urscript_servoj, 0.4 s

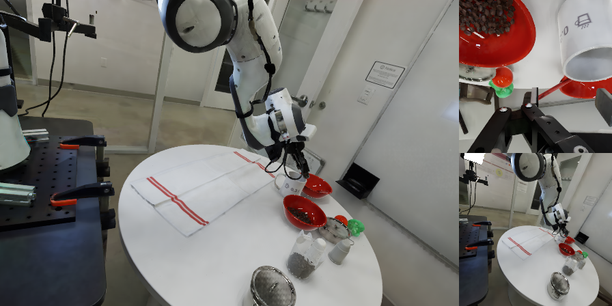R joints -12 74 11 -58 -75 161 79, 873 -64 145, 61 -26 -75, 41 91 1, 64. Camera 157 -518 494, 55 72 -42, 83 -47 28
servoj([-0.2145, 1.2956, 0.2006, -1.0190, -1.3110, 2.8134, 1.3710])
rq_move(70)

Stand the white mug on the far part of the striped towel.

servoj([-0.1509, 1.5232, 0.1688, -0.7295, -1.3040, 2.7653, 1.3999])
rq_move(67)
